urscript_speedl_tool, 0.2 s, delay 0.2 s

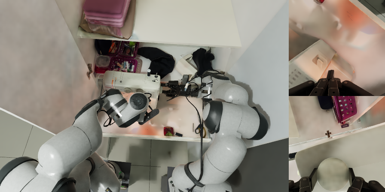R 127 965 508, -99 1 10, -1 97 -24, 62. L -1 956 382, 3 95 32, -82 21 -53, 0. Camera 1168, 2 91 42, 100 -2 0

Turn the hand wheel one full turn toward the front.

speedl(in_tool([0.005, 0.001, -0.003, -0.02, 0.00, 0.24]), a=5) # right
rq_move(0) # right
speedl(in_tool([0.002, -0.034, 0.071, -0.01, 0.06, 0.80]), a=5) # left
rq_move(254) # left
